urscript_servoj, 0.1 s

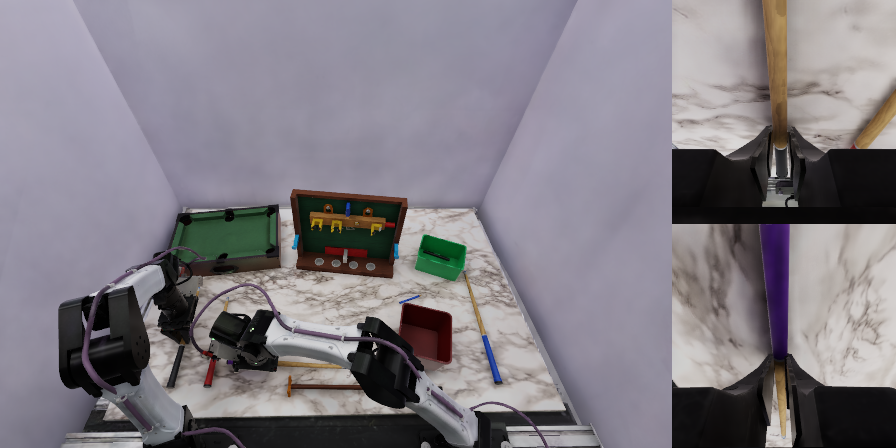R joints 70 136 115 -54 3 -18, 187 152 20, 14 22 -96, 99 -6 13, 13. L joints 17 103 64 -51 0 15, 258 395 18, -2 1 -100, 3 -100 -1, 13. Camera -96 -5 840, 68 -2 -73, -2 -100 1
servoj([1.2218, 2.3806, 2.0123, -0.9364, 0.0604, -0.3151]) # right
rq_move(218) # right
servoj([0.2922, 1.8036, 1.1190, -0.8899, -0.0022, 0.2590]) # left
rq_move(218) # left

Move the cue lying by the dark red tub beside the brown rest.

rq_move(162) # right
rq_move(255) # left
